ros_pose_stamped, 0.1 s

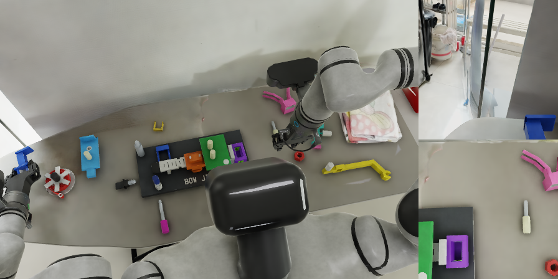R 281 -168 132, 17 1 -98, 3 -100 0, 29. L 384 470 48, 83 15 -53, 25 -96 12, 36. Camera -61 85 870, 47 -9 -88, -20 -98 0
right_pose: {position: {x: 0.2813, y: -0.1678, z: 0.1325}, orientation: {x: -0.996, y: -0.013, z: -0.087, w: 0.003}}
right_gripper: {position: 0.0289}
left_pose: {position: {x: 0.3835, y: 0.4698, z: 0.0484}, orientation: {x: -0.863, y: -0.142, z: -0.485, w: 0.009}}
left_gripper: {position: 0.0357}

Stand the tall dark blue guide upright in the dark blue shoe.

right_pose: {position: {x: 0.2814, y: -0.1678, z: 0.1326}, orientation: {x: -0.996, y: -0.013, z: -0.087, w: 0.003}}
right_gripper: {position: 0.0283}
left_pose: {position: {x: 0.4019, y: 0.4513, z: 0.0547}, orientation: {x: -0.864, y: -0.165, z: -0.474, w: -0.049}}
left_gripper: {position: 0.0000}
